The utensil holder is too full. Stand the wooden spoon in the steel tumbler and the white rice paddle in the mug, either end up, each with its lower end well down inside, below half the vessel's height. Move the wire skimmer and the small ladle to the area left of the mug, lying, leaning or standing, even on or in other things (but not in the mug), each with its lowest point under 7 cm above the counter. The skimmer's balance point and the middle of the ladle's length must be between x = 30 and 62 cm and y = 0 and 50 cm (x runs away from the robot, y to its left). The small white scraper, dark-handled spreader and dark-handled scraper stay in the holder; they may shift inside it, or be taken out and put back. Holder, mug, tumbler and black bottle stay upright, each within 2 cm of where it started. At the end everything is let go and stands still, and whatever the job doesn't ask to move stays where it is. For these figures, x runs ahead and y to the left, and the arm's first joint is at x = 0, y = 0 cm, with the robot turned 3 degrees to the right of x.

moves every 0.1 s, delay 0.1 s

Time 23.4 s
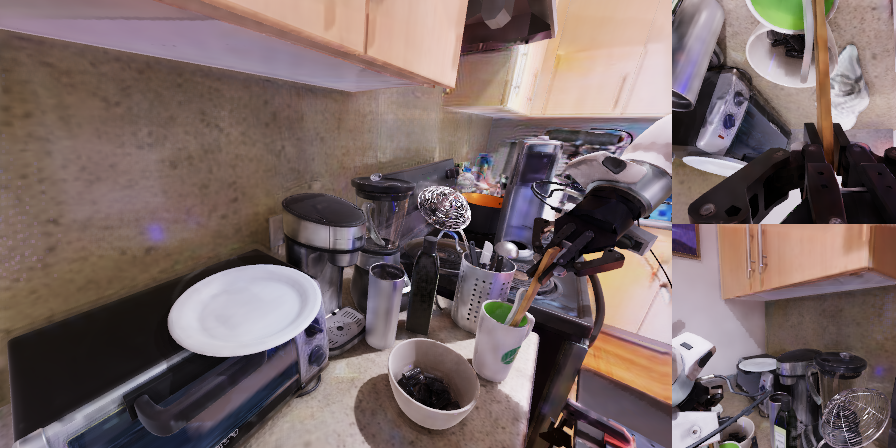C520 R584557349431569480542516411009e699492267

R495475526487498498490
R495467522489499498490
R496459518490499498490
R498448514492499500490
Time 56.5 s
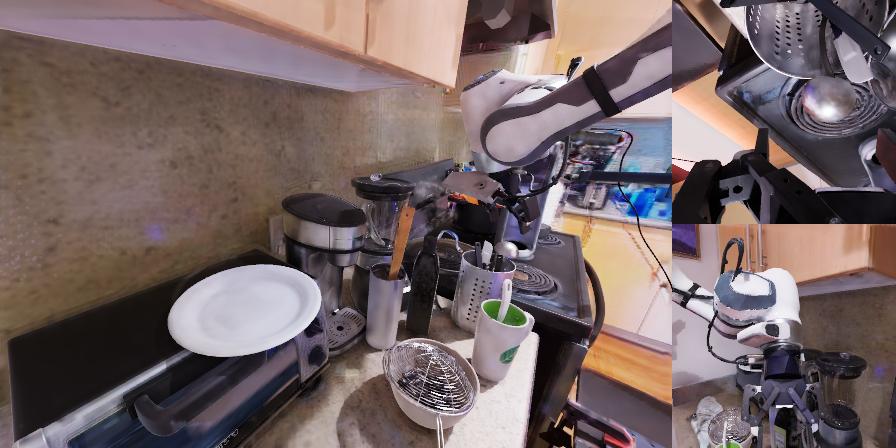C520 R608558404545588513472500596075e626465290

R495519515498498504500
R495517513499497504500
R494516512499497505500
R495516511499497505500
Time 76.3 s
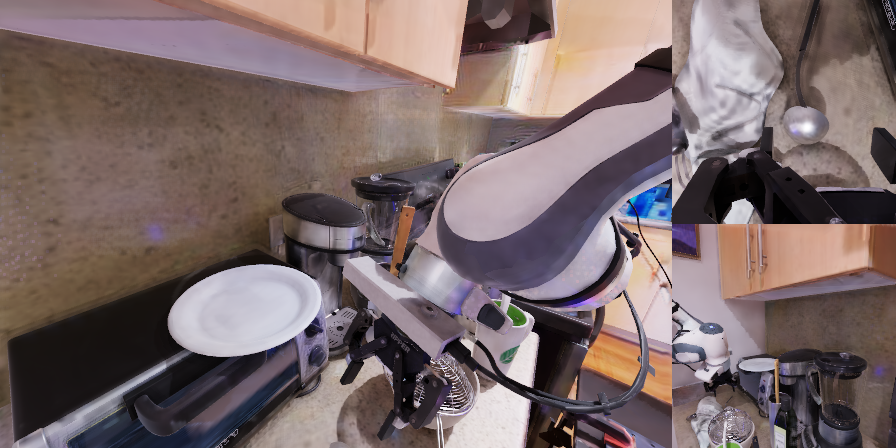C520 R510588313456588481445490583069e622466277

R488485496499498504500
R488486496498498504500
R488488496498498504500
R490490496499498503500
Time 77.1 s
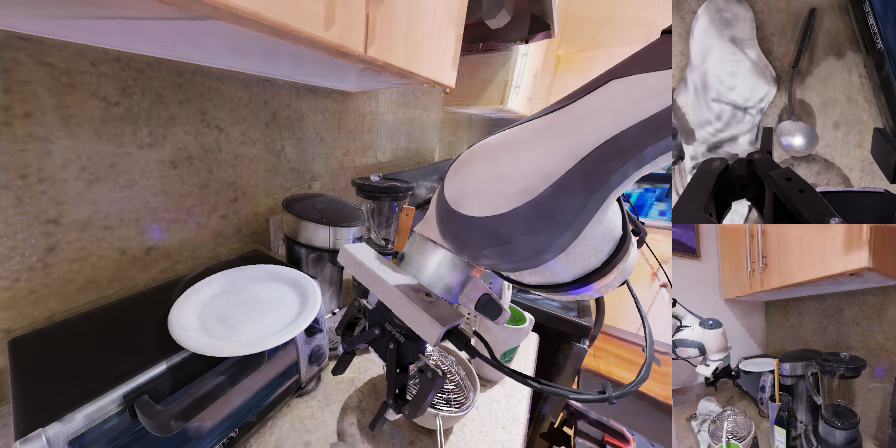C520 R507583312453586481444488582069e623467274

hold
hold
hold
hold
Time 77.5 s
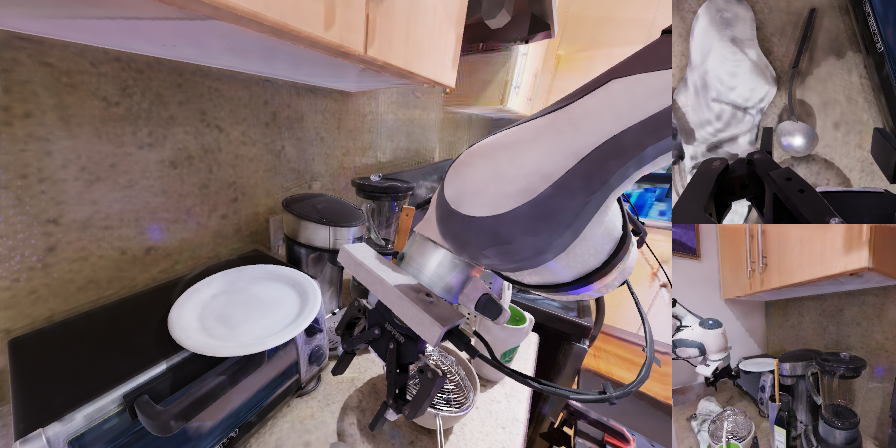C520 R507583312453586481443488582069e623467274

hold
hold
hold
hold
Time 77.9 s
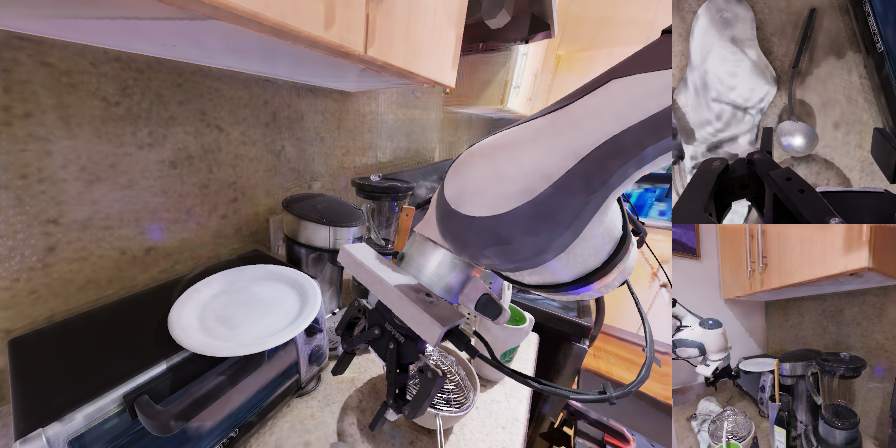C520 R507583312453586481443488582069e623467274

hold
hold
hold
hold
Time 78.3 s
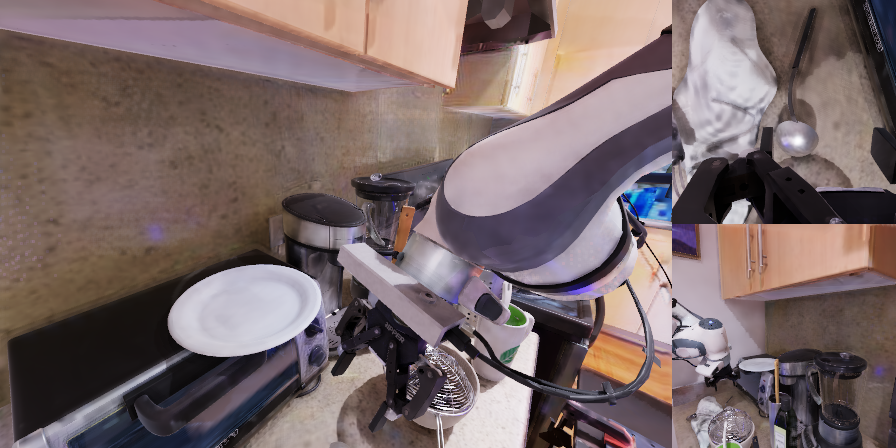C520 R507583312453586480443488582069e623467274

done
